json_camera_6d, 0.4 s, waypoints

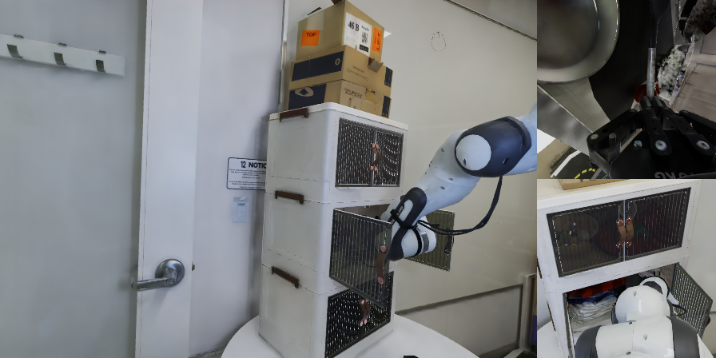R 423 282 1072, -6 63 77, -11 -77 62, 9. Camera 628, 5 -100 -4
{"arm": {"position": [0.423, 0.282, 1.072], "rotation": [-0.992, 0.044, -0.117, -0.108, -0.773, 0.625], "gripper": 0.009}}

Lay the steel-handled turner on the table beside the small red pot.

{"arm": {"position": [0.421, 0.275, 1.059], "rotation": [-0.993, 0.075, -0.092, -0.116, -0.778, 0.618], "gripper": 0.000}}
